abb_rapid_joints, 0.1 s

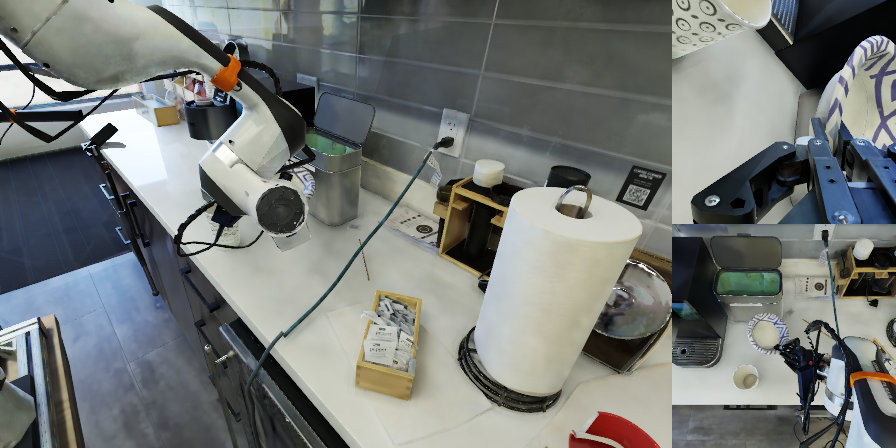R joints -17 12 7 -130 85 120 -21, 590 90 149, 39 82 -43, 58 15 80, 11. Camera 260 -571 539, 52 67 -53, 80 -61 1
MoveAbsJ [-17.1,12.1,7.1,-129.5,84.6,119.7,-21.2], vmax, fine, tool0;
g_MoveTo 11.4;

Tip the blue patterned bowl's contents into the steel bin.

MoveAbsJ [-14.2,10.2,7.2,-133.6,81.8,131.8,-29.0], vmax, fine, tool0;
g_MoveTo 10.6;
